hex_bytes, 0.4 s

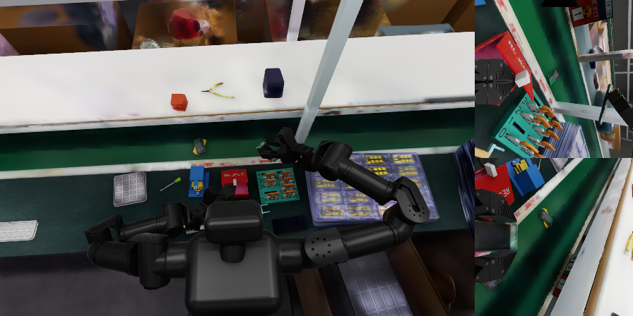R 99 1009 584, -59 61 52, 66 0 75, 49. L -40 1157 452, 53 47 71, 80 1 -60, 0. Camera 1274, -1 89 46, 100 2 0

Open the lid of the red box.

800800800800800800B81AC067D8D7A6C7B66B3FFF
